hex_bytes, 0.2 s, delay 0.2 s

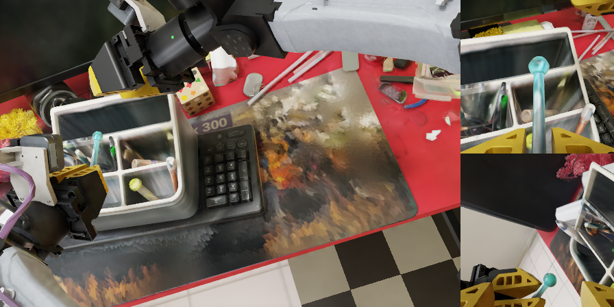R -276 463 385, -93 34 -16, 23 84 48, 47. L -328 519 299, 24 44 87, 97 -8 -23, 10. Camera 735, -22 84 49, 97 26 0

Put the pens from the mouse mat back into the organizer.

8008008008008008007DA8357F582281083E7FEFFF
